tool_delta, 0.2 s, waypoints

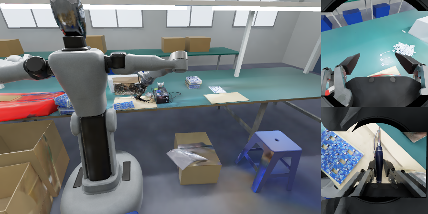R -203 606 1249, -41 87 29, 59 0 81, 23. L -983 428 1343, 18 59 79, 97 2 -23, 98. Camera 635, 0 49 87, 100 0 0

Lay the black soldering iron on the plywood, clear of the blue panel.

R496500504500499500478
